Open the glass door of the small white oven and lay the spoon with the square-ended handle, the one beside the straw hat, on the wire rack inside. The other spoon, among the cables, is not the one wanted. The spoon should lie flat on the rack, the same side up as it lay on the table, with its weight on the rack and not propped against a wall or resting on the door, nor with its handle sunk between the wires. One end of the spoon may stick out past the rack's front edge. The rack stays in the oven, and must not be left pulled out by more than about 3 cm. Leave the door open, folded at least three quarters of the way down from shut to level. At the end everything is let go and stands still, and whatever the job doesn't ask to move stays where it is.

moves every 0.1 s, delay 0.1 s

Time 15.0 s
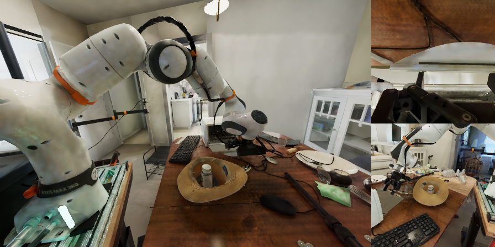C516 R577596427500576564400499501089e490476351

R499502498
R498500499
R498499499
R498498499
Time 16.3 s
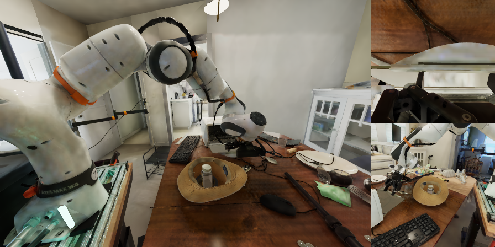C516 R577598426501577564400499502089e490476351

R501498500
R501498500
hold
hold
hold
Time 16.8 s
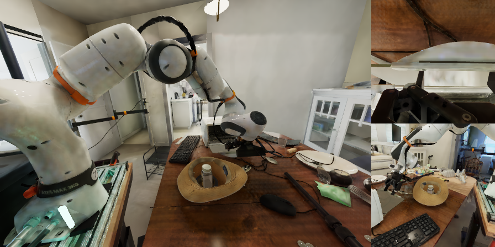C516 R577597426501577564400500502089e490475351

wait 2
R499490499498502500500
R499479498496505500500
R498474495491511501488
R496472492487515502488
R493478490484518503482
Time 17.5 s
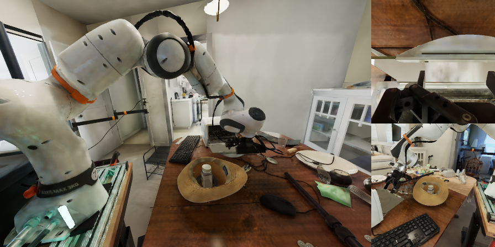C516 R578592425505578562400500507082e488471352

R491483488482519504491
R491489485481520504484
R492493483481520505492
R492495481482520506485
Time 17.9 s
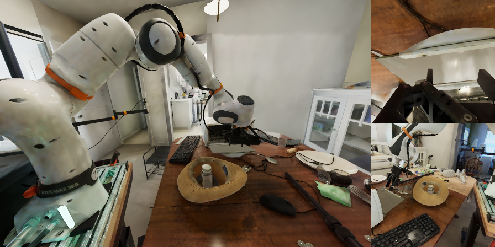C516 R577587423512587548403499526063e481463359

R493496480482521506492
R493499475483521506485
R491501472483520507491
R488508465484519509488
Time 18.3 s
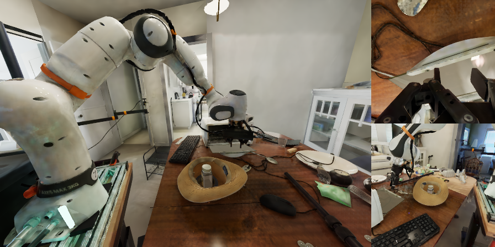C516 R575586415515595528412500547042e474459367

R486512460485519510495
R489511469489514508500
R489515468489514508500
R489518468489514509500
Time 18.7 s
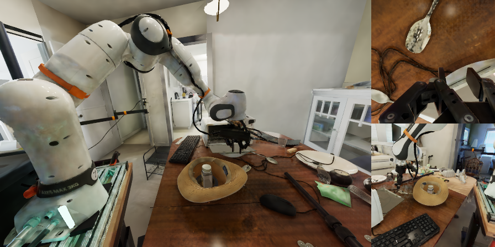C516 R572590404511598516421499562037e472459370

R492517474489512508500
R494519475490511507500
R495519479490510507500
R496519481491509506500
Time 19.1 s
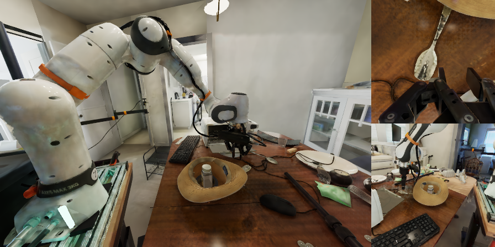C516 R569594396505599509429498570037e472460371

R498517483491508506500
R501512490493505504500
R502510493493504504500
R504508496494504503500
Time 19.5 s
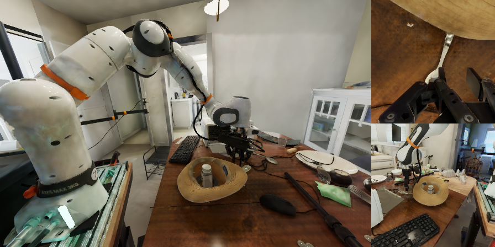C516 R566598389501600504435498576037e473462371

R505508497494504503500
R506508497494503503500
R506509497494503503500
R506509497494502503500
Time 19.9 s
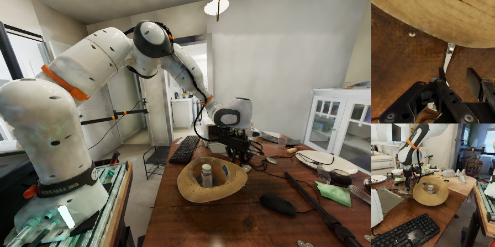C516 R565600386498600502438497579037e473463372

R506508498494502502500
R507506500495501502500
R508505503495501501500
R508503504496500501500
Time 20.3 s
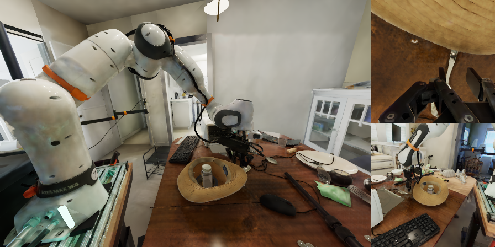C516 R565601385496600500440498580037e474464372

R508503505496500501500
R508503504496499501500
R509502505497499500500
R509501505
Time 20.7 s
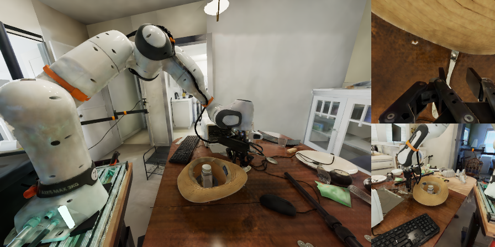C516 R565602385495600498440499580037e474465372

R506500505
R503499503
R501498501
R500498500
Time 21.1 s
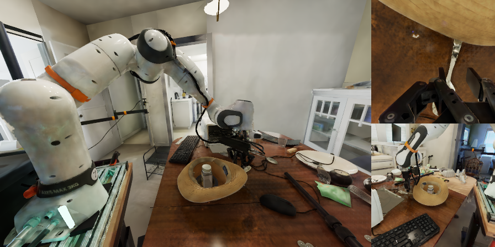C516 R567602386496600497440500580037e474467373

R499498499
R498499499
R498499500
R498499500
R498499500
R498499500
R498499500
R498499500
R498506500
R498511500
R498515500
R498518501
R500518501
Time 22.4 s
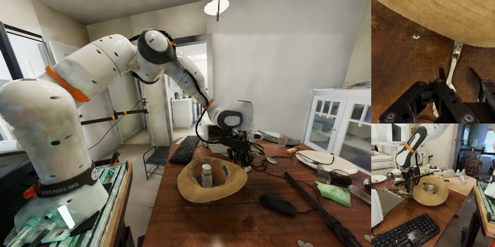C516 R566603385495600496440500580037e475468373

R502517502
R505516503
R507516503
R509515504502501498500
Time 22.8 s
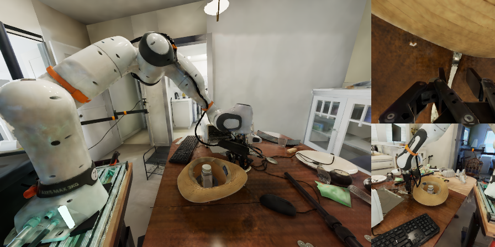C516 R564607385493600495440500580037e475470374

R510512505502501497500
R511510505502500497500
R511508506502500497500
R511507506502501497500
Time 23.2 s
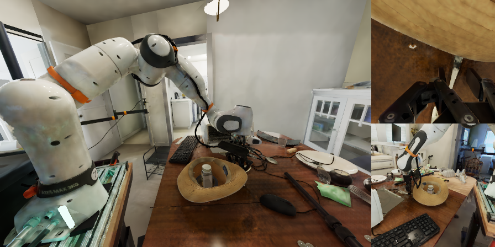C516 R564608384493600495440500580037e476471374

R510507506502501497500
R510507505502501497500
R508507504502501497500
R506505503
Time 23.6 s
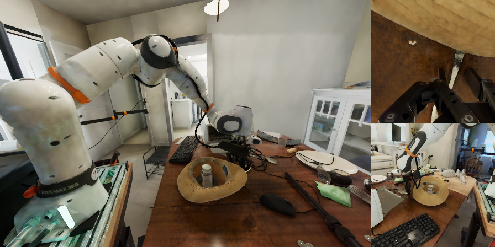C516 R566609385495600496439500580037e476472373

R503503502
R501501502
hold
hold
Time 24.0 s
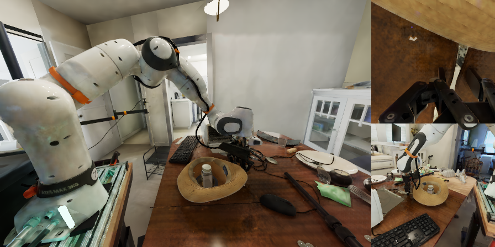C516 R567610386496600497440500580037e477473373

hold
hold
R499500500500499501463
R499500500500499501463
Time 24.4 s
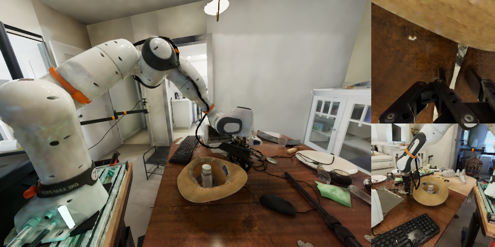C516 R567610386496600497440500580036e477473373

R499500499500499501466
R498501498499499501475
R498501498499499501484
R498501498499499501489
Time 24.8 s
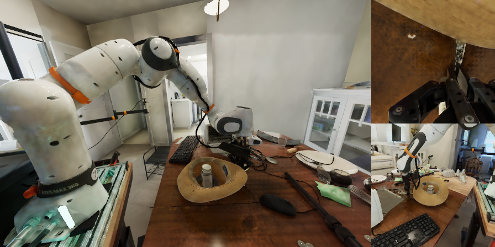C516 R567610386496600497440500580012e477473373

R498501498499499501489
R498501498499499501489
R498501498
R498501498
R498501498
R498501498
R498498498
R498495498
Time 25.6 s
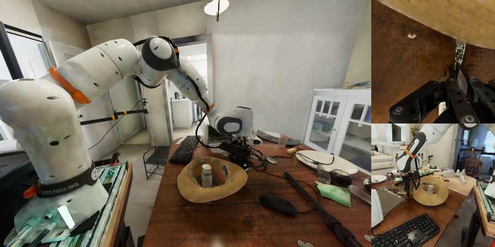C516 R567610386496600497440500580012e477473373

R505488498499496500490
R512481499499492500490
R518477500500486500490
R524474502501481499490
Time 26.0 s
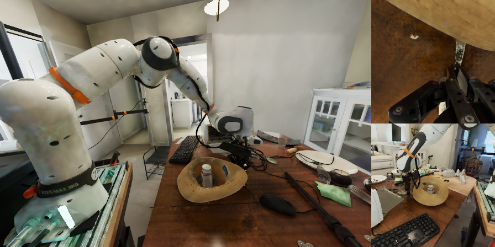C516 R567609386495600496436500577012e477473373

R525476502501478499490
R523479502501476499490
R521484504502475499490
R520488506502475499490
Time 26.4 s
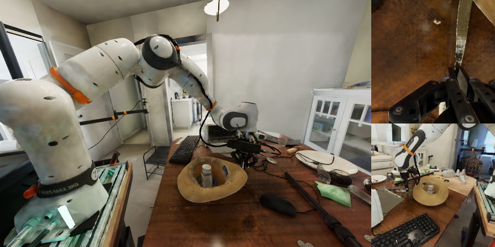C516 R573604385496600494419500558012e479473371

R520491507502475499490
R520493506502475499490
R521495506502475499490
R521496506502475499490
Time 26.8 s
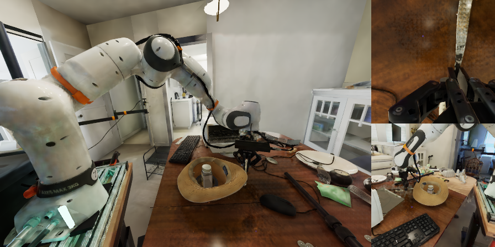C516 R577604384497600493406499535012e481474368

R522499507502475499490
R521501507502476498490
R518500507502483498490
R515500507502488498490
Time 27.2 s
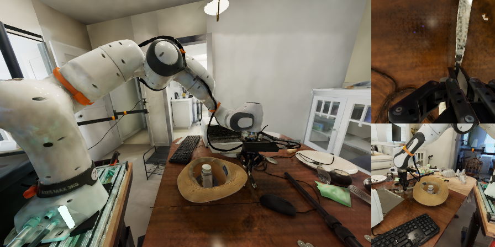C516 R580606384497600493401498515012e483477366

R513500508502492498490
R512500509502494498490
R512501508502495498490
R512501508502495498490
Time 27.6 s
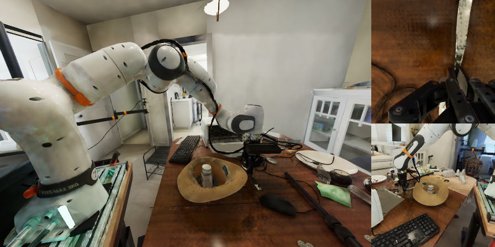C516 R581609384497600493400498505012e484480365

R512500507502496498490
R511498507502497498490
R509498507502498498490
R507498507502499498490
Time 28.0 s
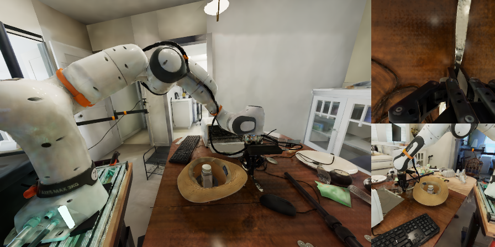C516 R582610384498600493400498502012e485482365

R506498507
R506498507
R506498507
R506498506
R506498505
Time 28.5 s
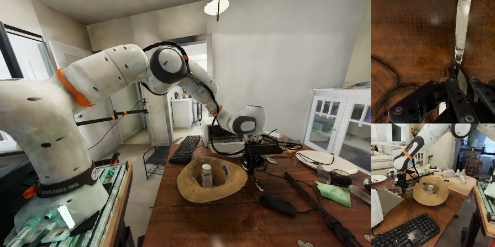C516 R583610385498600493400498502012e485482365

R505498504
R504498503
R504498502
R503498501
